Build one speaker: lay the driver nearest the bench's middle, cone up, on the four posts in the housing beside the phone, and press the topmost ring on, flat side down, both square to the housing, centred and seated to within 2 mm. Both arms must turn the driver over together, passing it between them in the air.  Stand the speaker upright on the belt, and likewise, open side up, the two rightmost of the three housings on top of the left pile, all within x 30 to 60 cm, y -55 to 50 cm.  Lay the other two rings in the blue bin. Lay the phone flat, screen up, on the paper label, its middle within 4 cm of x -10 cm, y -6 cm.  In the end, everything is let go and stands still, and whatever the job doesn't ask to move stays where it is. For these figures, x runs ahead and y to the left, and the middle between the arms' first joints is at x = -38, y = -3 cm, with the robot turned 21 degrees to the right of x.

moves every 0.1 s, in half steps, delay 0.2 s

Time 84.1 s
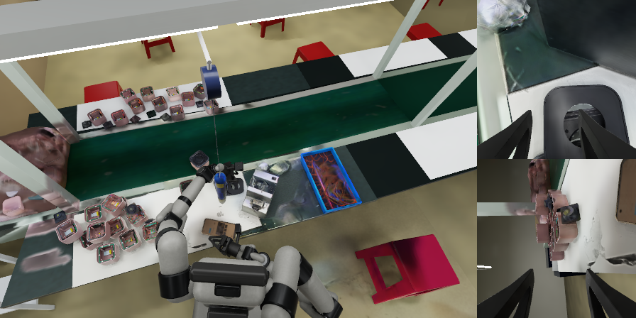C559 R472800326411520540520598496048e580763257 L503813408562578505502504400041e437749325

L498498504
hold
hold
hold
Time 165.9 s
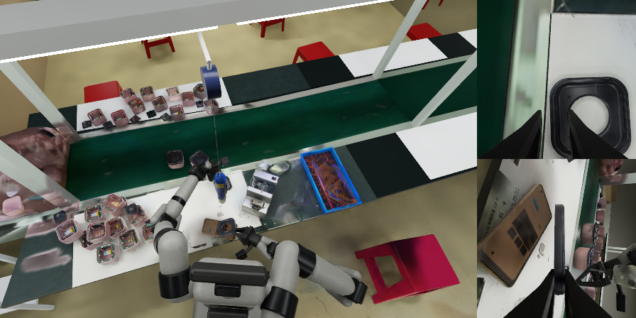C559 R497802336419537547474407527009e596740271 L481816415548586517534499406023e432748324

R514506499498498498492e504490504
R552520495491496491492e516462507
R606534491485496481492e529424510
R660542493480500473492e535390512
R691524503480504469492e529370512
R701498511482510469492e518364507
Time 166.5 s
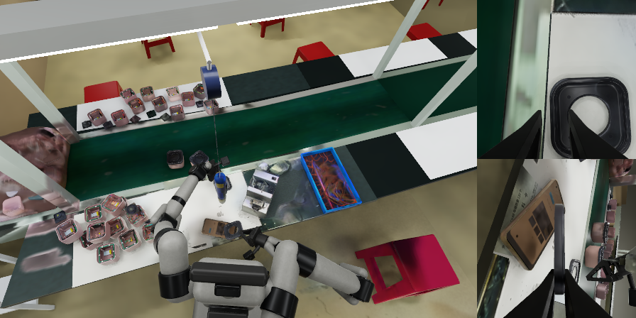C559 R509805334421544542468411534009e599731272 L481816415548586517534499406023e432748324

R690472517486514473492e508370501
R655462516491514479492e500396496
R599470509495508486492e498434496
R544486503498504494492e500474498
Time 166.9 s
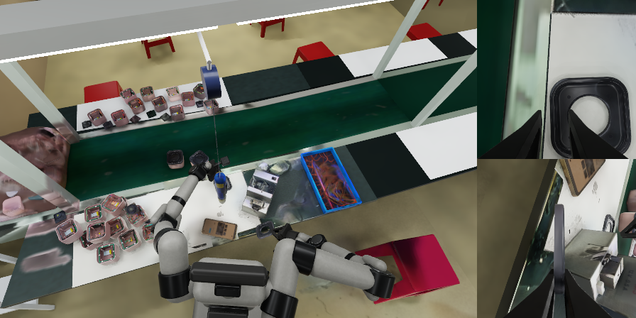C559 R545803336433562541457423547009e603708273 L481816415548586517534499406023e432748324

R512500499
R499506492
R500504496
hold
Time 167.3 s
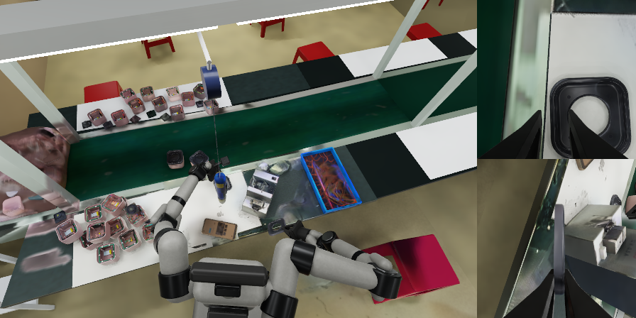C559 R554800338437565542455425549009e602700273 L481816415548586517534499406023e432748324

R500502496
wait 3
R507504516502502498492e500508502
R528508558510508493492e503526508
R558514618521518487492e505550514
R584510671531530482492e504572524
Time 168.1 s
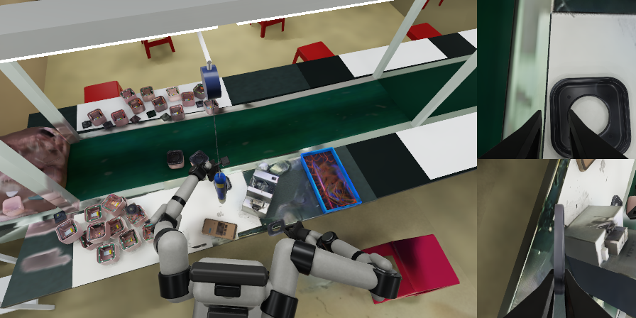C559 R555801338437565543456425549009e602702273 L481816415548586517534499406023e432748324

R606500703535544484492e496588532
R621482718535556490492e489598541
R637456721536564494492e479598549
R643454693528570502492e470594554
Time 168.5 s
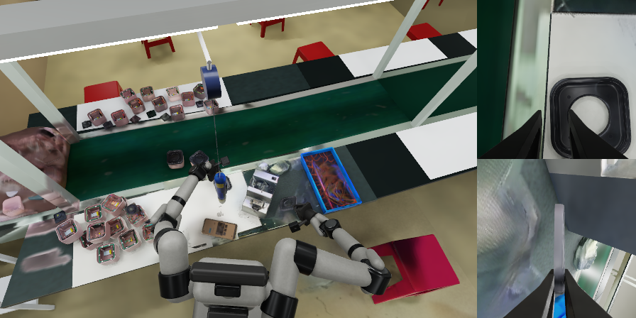C559 R574802372457559568459420544009e602716278 L481816415548586517534499406023e432748324

R638470649521572513492e460586557
R623486608515568519492e456576555
R601502571507558522492e457560549
R573512543503544522492e463544541
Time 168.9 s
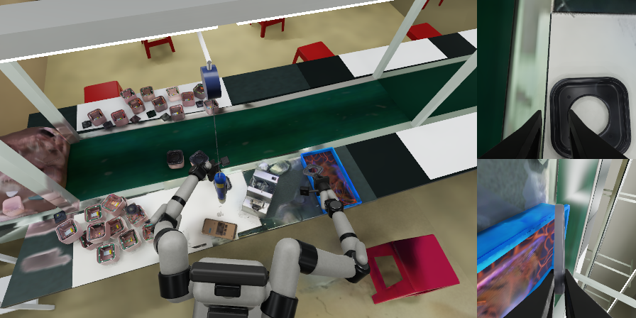C559 R604793407496543590482411542009e597733287 L481816415548586517534499406023e432748324

R540514523501528516492e476526526
R513508511498512506492e489510513
R504500506
R506496504
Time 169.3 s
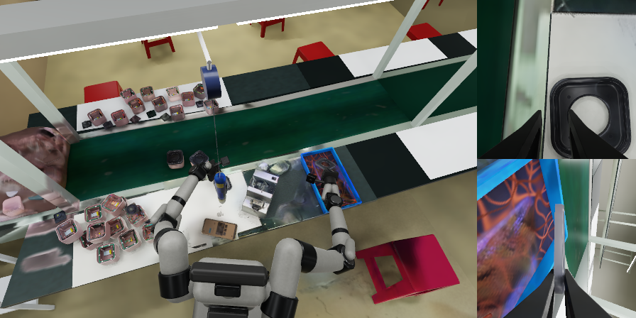C559 R616795414515541590504409541009e591741294 L481816415548586517534499406023e432748324

R508498501
R508498501
R506498502
R504498502
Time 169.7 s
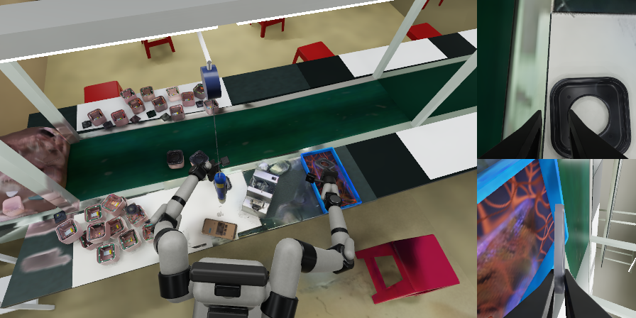C559 R616795415515541590504409541009e591741294 L481816415548586517534499406023e432748324

hold
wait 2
R506504506500504502492
R511508509500508504492
R505524516500506502492
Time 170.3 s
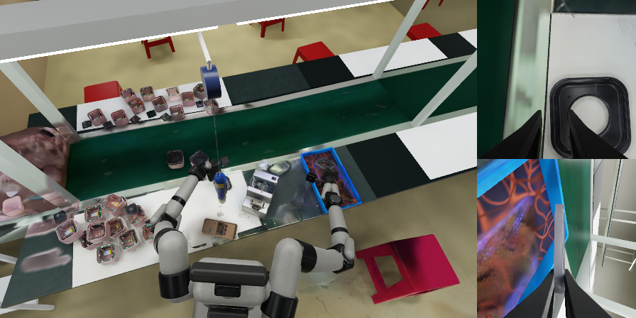C559 R618795415517542589506409541008e589742296 L481816415548586517534499406023e432748324

R497538520
R489536517
R481524515
R485510515
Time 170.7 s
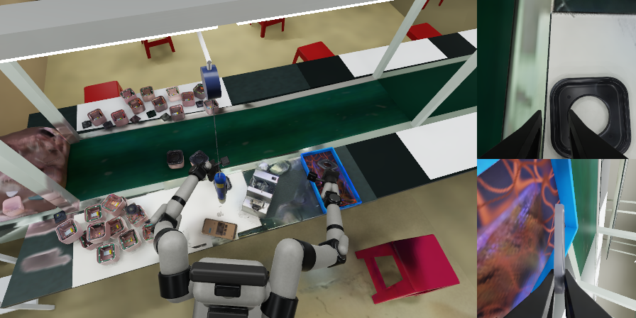C559 R621801417521544587508410543008e585744300 L481816415548586517534499406023e432748324

R493506511
R490502507504498502528
R492498505504498502528
R494496504504498500523
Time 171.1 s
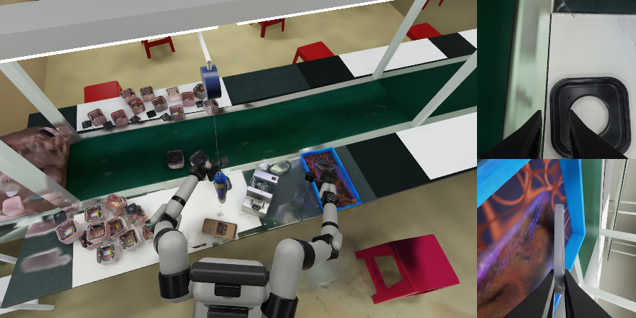C559 R619805419520543588508410543011e581745305 L481816415548586517534499406023e432748324

R496496502502498500505
R494496502
R494496502
R494498502
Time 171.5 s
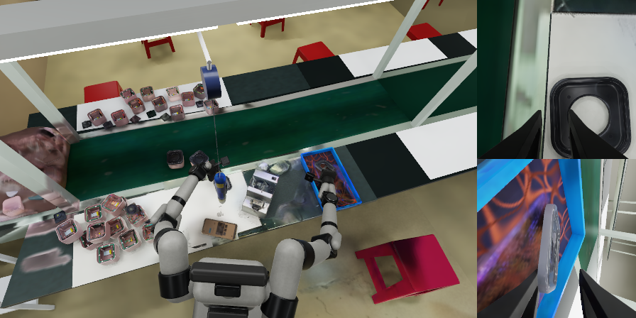C559 R619805419520543588509410542035e581745305 L481816415548586517534499406023e432748324

R496498502
hold
R497490482
R494482466
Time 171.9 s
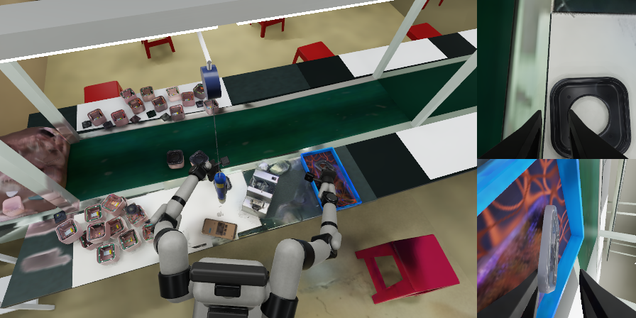C559 R619805419520542588508409542036e581745304 L481816415548586517534499406023e432748324

R505472456
R520478447494504496500
R513462459494502498500
R512444471
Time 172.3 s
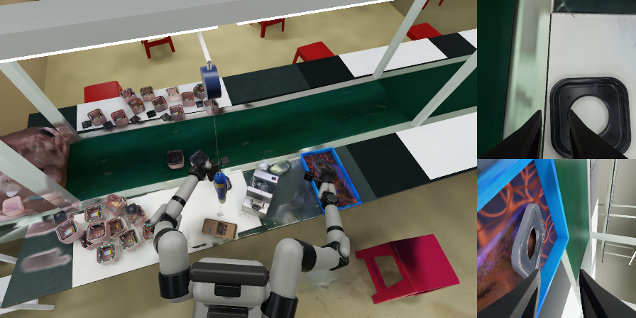C559 R616796416518539590508408538036e589742296 L481816415548586517534499406023e432748324

R515466481
R511496487496502496500
R505520490494504500500
R503518490
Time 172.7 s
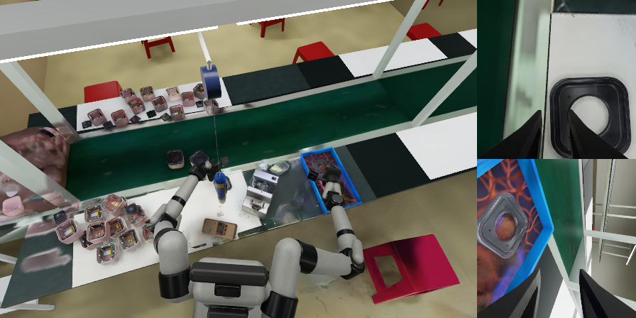C559 R617786412518539590507408538036e596735289 L481816415548586517534499406023e432748324

R503516492
R500514494
R500512496
R502506496
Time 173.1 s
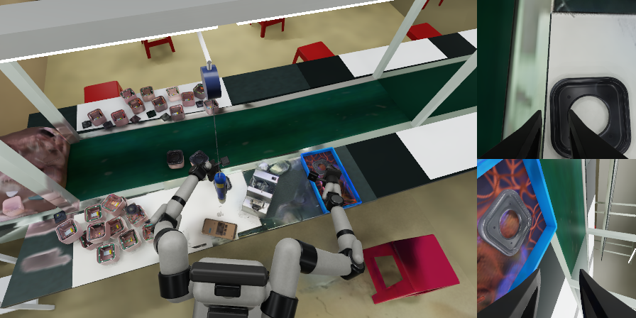C559 R618787412519540590508408539036e596735289 L481816415548586517534499406023e432748324

R502504498
hold
hold
hold
